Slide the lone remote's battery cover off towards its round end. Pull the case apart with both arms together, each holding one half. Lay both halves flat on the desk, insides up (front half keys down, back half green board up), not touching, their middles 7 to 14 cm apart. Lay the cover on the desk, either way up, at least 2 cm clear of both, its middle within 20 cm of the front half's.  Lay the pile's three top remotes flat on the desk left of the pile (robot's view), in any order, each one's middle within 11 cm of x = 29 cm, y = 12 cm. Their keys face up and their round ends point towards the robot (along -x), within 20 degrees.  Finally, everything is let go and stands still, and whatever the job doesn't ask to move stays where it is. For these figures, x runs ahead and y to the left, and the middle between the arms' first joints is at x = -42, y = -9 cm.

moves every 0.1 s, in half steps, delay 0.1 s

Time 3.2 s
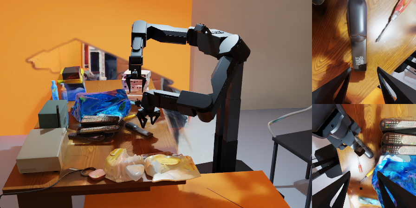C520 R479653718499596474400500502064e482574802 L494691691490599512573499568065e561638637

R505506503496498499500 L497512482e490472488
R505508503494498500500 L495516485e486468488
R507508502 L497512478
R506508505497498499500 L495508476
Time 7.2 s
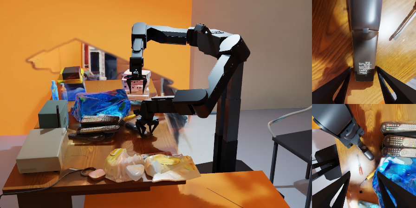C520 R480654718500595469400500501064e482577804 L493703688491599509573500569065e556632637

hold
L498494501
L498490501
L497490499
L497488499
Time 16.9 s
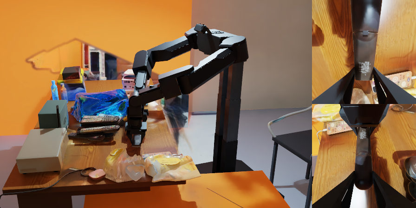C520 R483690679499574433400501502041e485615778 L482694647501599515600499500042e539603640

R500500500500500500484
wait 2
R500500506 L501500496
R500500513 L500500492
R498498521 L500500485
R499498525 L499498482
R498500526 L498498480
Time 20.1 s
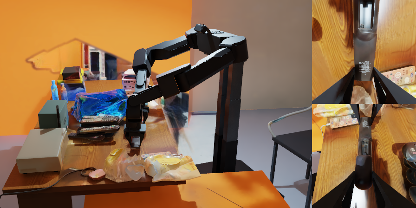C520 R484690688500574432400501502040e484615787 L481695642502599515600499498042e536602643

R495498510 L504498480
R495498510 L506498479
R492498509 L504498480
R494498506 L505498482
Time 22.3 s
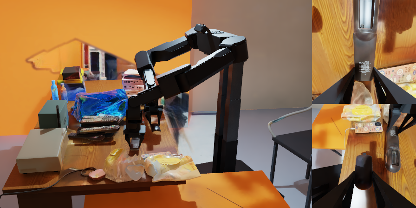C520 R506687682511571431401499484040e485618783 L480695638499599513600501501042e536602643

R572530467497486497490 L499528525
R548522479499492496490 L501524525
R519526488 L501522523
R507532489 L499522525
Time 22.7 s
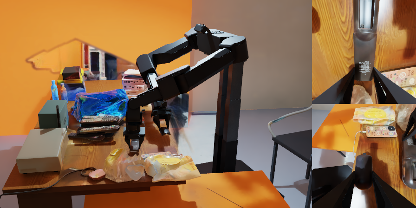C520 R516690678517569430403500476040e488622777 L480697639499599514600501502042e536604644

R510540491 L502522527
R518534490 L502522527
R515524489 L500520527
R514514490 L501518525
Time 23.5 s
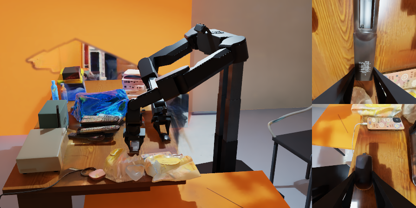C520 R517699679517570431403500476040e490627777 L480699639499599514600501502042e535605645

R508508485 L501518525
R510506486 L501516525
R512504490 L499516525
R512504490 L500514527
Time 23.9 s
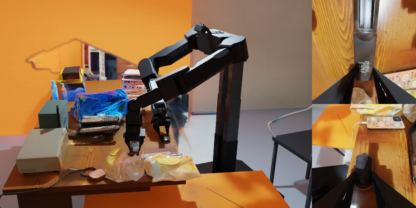C520 R516700678517570430403500476040e490628776 L480699639499599514600501502042e535605646

R512504490 L500516527
R511504488 L501514525
R510502493 L504510513
R507502496 L504504505
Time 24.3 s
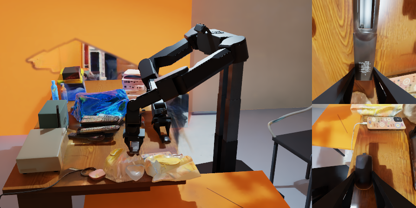C520 R517701677517570430403500476040e490628775 L480701641500599515600500500042e534606647

L501502504
hold
hold
R502498499500498500525
R502496499500498500525
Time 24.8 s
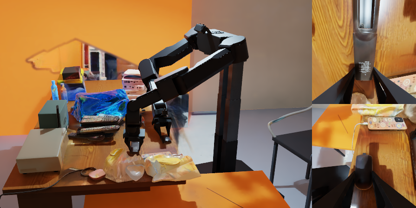C520 R518701677518570430403500475044e491628775 L480701642500599515600500500042e534606647

R499478498500500500519
R499460498
R486428496496502501500
R469402493494504500500
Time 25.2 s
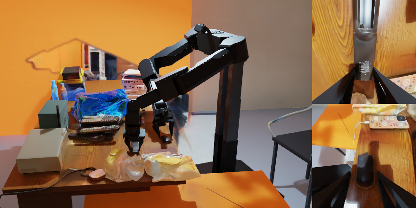C520 R520698677518571432403501475062e490627775 L480701642500599515600500500042e534606647

R436420490492510500500
R409458497492514502500e487484533
R409488503496516501500e493500531
R400496502494520502500
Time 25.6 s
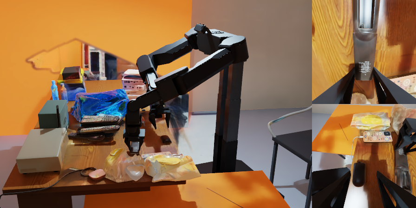C520 R509686673515567427402500480062e488622777 L480701642500599515600500500042e534606647

R403500503496518501500
R404500502496518501500
R400496502496520501500
R406492502496518499500
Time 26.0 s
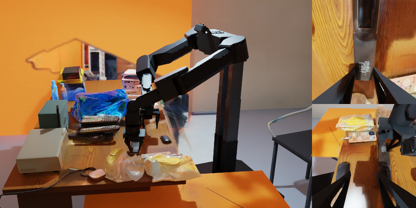C520 R496687672508565424401500489062e488623779 L480701642500599515600500500042e534606647

R414492499496516501500e499502509
R433492500496514501500e500502506
R448502499496512501500
R467518502498506501500
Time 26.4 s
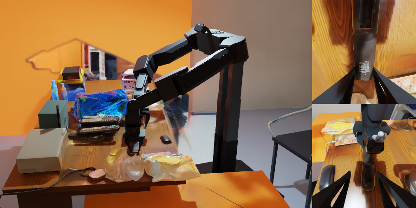C520 R483685671502562422400499497062e488623779 L480701642501599515600500500042e534606647

R473522500
R482516497500504500500
R487510498
R491510499
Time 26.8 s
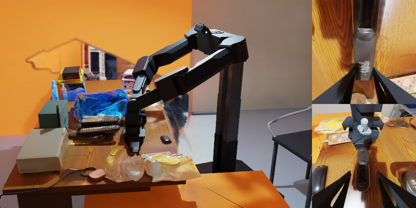C520 R479689671499562421400500501062e488624777 L480701642501599515600499500042e534606647

R494514500
R499516498
R501516497
R499512498
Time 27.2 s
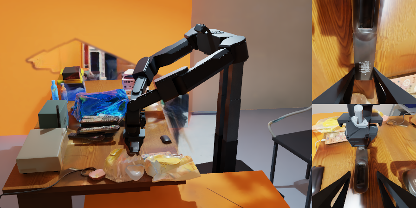C520 R478691671499562421400500501062e489625777 L480701642501599515600499500042e534606647

R498504501
hold
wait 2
R502504499
R503508497
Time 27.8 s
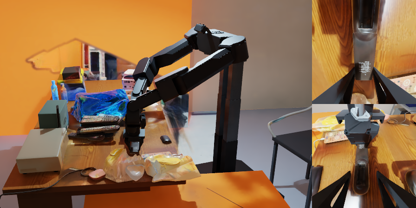C520 R479693671499562421400500501062e490626775 L480701642501599515600499500042e534606647

R505512494
R506512492
R506512492500502500500
R504512492
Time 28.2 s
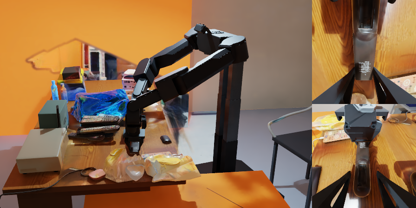C520 R479695670499562421400500501062e490627774 L480701642501599515600499500042e534606647

R503514495
R503516497
R503516495
R503510497
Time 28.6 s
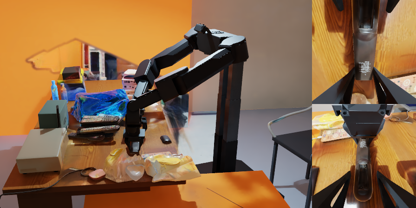C520 R480698669498562421400500502062e491628773 L480701642501599515600499500042e534606647

R501510497
R499512498
R499516498
R502514499
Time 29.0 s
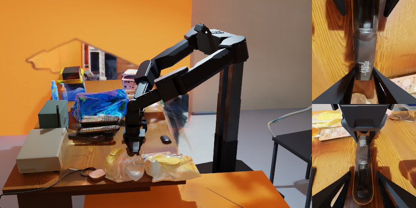C520 R480699669498561421400500502062e492629772 L480701642501599515600499500042e534606647

R500512500
R499510498
R499508498
R502504499
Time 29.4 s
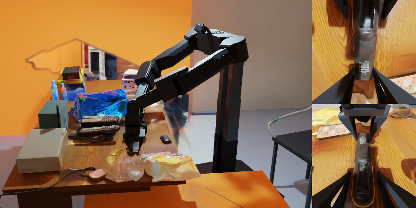C520 R480702669498562421400500502062e493630771 L480701642501599515600499500042e534606647

hold
hold
hold
R500500500500500500462
R500498500500500500462
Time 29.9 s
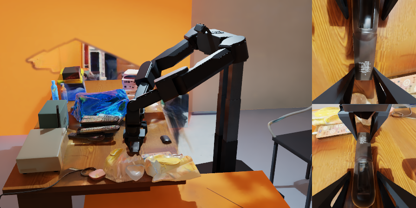C520 R480702669498562421400500502056e493630771 L480701642501599515600499500042e534606647

R500500500500500500475
R500498500500500500481
R500498500500500500481
R500498500500500500481
R500500500
hold
R503516510502500499490
R506532519506500500490
R508542525508500500490 L500496500499500498490
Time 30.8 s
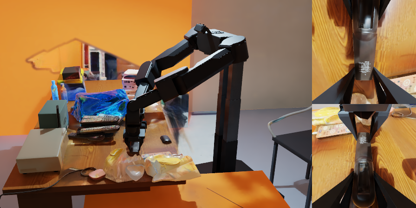C520 R480702669498562421400500502044e493630771 L480701642501599515600499500042e534606647

R511550530510500499490 L502492499501500496490
R513550529510500499490 L500482500
R513548527510500497490 L497474499
R513548527510500497490 L495462497
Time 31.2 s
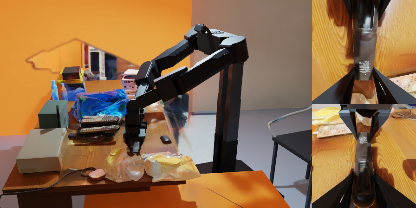C520 R481702669499561421400499501044e493630771 L481701641503599514600497500042e533606647

R510548526510502499490 L495454497
R508548527510502499490 L491450499
R510548526510502499490 L491452486
R508536520508502498490 L492458475
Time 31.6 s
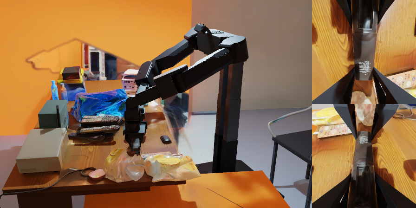C520 R481702669499561421400499501044e493631771 L481697644505599515600496498042e533604647

R507528515506500498490 L492464475
R505520511 L492468475
R502520512 L493470477
R499516511504502499490 L492470475
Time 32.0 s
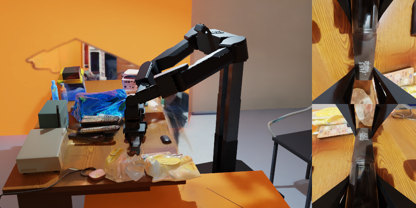C520 R481702669498561421400499501044e493631770 L481695644505599515600495498042e534602646

R497510509 L493472477
R496506508 L493472477
R497500503501502497490 L493472477
R494496502 L491472478e501478496
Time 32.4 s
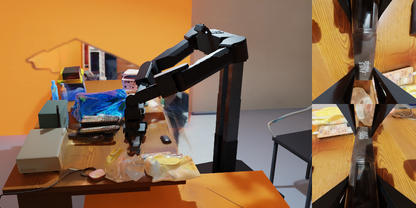C520 R481702669498561421400499501044e493631771 L481694643504599515600496498042e534601645

R494496502 L493480483e499482498
R494496502 L497492490
R494496502 L499498496
R494496502
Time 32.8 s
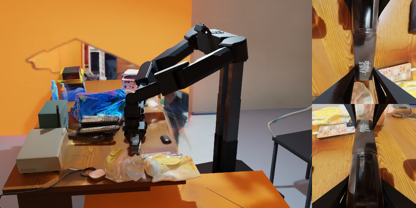C520 R481702669498562421400499502044e493631771 L480692641503599515600497499042e534599645

R492496502
R494498502
R494498502
hold
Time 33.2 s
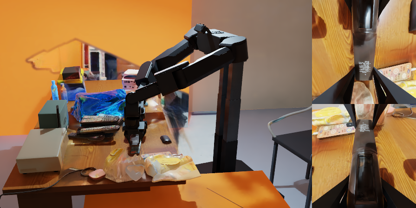C520 R481702669498562421400500502044e493631771 L480692641503599515600497499042e534599645

hold
hold
R498498501498500501522 L500490481
R498496501498500501522 L500480465
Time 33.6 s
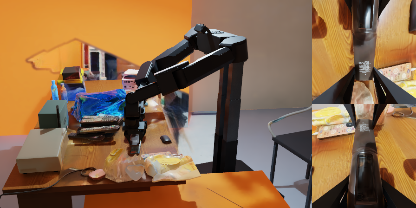C520 R481702669499562421400500502046e493630771 L480691641503599517600497499042e534598645

R500486508500500500519 L500462460506498500490
R500478515 L501450464515496502490
R499456530 L503450491526494502490
R492442542 L503454516531494505490
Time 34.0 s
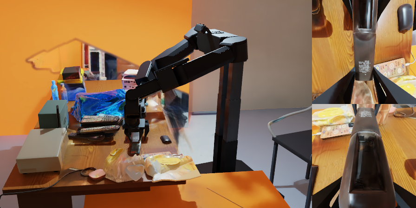C520 R483700670499563422400501501065e492630773 L481684638503596527600497499042e535595644

R492424542490498501500 L506462532533496505490
R499416536485496500500 L510464541535498504490
R503444522490498501500 L503476530521498502490
R505442517485496500500e494496548 L502474533524500503490
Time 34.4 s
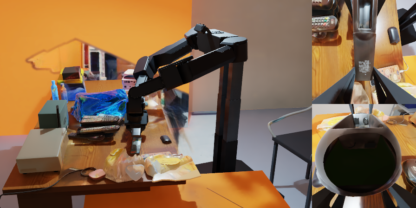C520 R481689678499560420400501501065e488626785 L482677642499589546600500503042e538592639

R508432519481494500500e496498556 L500468542533498505490
R498446521485498500500 L502476527521498502490
R499458530485498500500 L503474524520498502490
R506442525479494500500 L504464539530498503490
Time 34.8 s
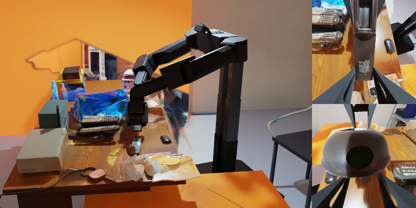C520 R482677681502551414400501499065e486624794 L483672648497579562600500505042e541591637

R505452522485496500500 L503472530524500503490
R499452525485498500500 L504476526522498504490
R505436524479494500500 L504466539531498505490
R501448523485496500500 L505474530524500503490
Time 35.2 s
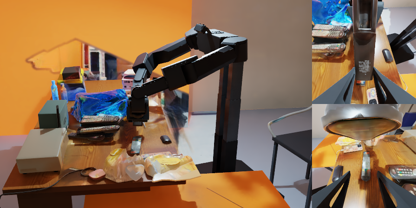C520 R483669684505542409400502495065e486623800 L483666654494567574600502506042e543591635

R493448525486498502500e504500541 L509480529523500501490
R501432523479496500500e505500544 L508474539532498501490
R498444520484498501500 L508482531523498501490
R502460527487498500500 L511488528523498501490
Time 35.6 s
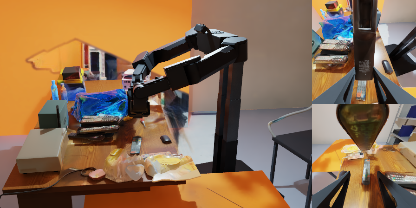C520 R482655688507529405400501493065e486621808 L483658659491551585600504509042e546591632

R506444527481496500500 L514480540534498500490
R505456524485498498500 L514490531523500499490
R499452525485498498500 L512490532523500499490
R506440525480496498500 L510476541534500500490
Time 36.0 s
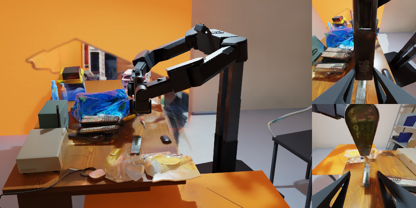C520 R484648691510520403401501490065e487620813 L485653665488536593599504511042e549592630

R501450525485498500500 L512488532525500501490
R498450526485498500500 L512490532523500501490
R504438526481496500500e510504532 L513478536532498501490
R501448523485498500500e510506526 L511488530523500499490
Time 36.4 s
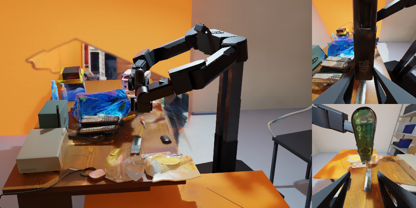C520 R485636695514509401401500486065e488619817 L486646671486516598599503513042e551595628

R499448525483498499500 L514490531523500499490
R507448529480496498500 L511478536532498501490
R503462524487498498500 L513486529525500501490
R501456510487498500500 L514488531525500501490
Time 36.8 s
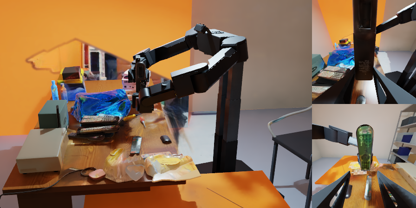C520 R485626699515498401401499485065e489619821 L487642676485500599599502515042e553598627

R507444496483496499500 L511474536534498502490
R509452482485496500500 L513482536528500502490
R509472476494498500500e497512478 L512496526518502499490
R514484471e496514472 L509496516513500500490
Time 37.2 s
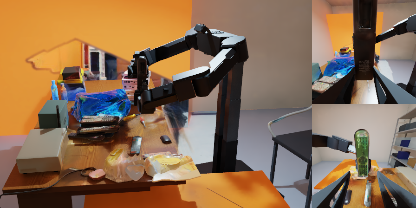C520 R485621697516492402401499484065e489619821 L488637682484483597599501516042e555602626

R511486476 L506498513511500501490
R507498483 L508500512510500499490
R505498482 L506502513510500497490
R506498479 L508500512510500499490
